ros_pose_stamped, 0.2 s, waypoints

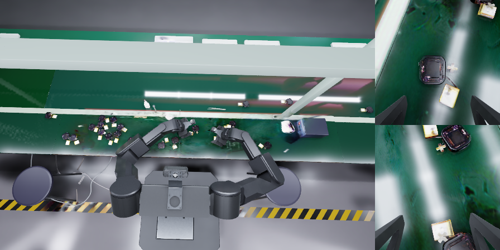R 371 -213 51, 14 56 -81, 96 -27 -2, 73. L 417 -52 56, 17 -57 -80, -96 -28 0, 71. Camera 30 -42 1261, 33 0 -95, 3 -100 1
right_pose: {position: {x: 0.3709, y: -0.2127, z: 0.0514}, orientation: {x: -0.761, y: -0.573, z: -0.236, w: 0.192}}
right_gripper: {position: 0.0734}
left_pose: {position: {x: 0.4175, y: -0.0518, z: 0.0558}, orientation: {x: 0.758, y: -0.571, z: 0.253, w: 0.188}}
left_gripper: {position: 0.0709}

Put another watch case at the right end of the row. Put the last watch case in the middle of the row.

right_pose: {position: {x: 0.3877, y: -0.2543, z: 0.0497}, orientation: {x: -0.768, y: -0.567, z: -0.240, w: 0.177}}
right_gripper: {position: 0.0747}
left_pose: {position: {x: 0.4346, y: -0.0865, z: 0.0477}, orientation: {x: 0.727, y: -0.616, z: 0.231, w: 0.195}}
left_gripper: {position: 0.0761}
